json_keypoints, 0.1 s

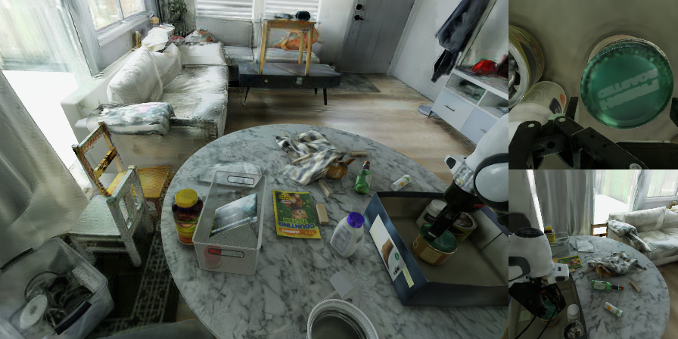R 388 -196 78, 1 -1 -100, -4 100 -1, 88. Camera 366 465 595, 61 -49 -63, -60 -80 5
{"arm": {"points": [386.7, -194.5, 198.2, 389.9, -249.9, 78.8, 386.0, -141.7, 77.6]}}

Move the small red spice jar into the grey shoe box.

{"arm": {"points": [398.4, -177.5, 241.2, 396.9, -213.8, 121.0, 396.9, -139.6, 121.5]}}
